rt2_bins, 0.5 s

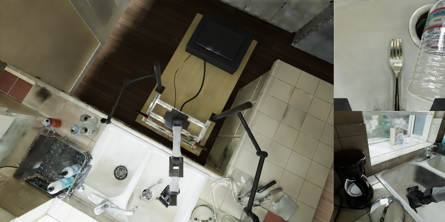R 534 209 -236, 52 -16 -84, -31 -95 -1, 36. Camera 136 -12 1233, -13 -7 -99, -46 89 0

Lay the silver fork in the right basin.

0 128 128 128 128 128 128 129
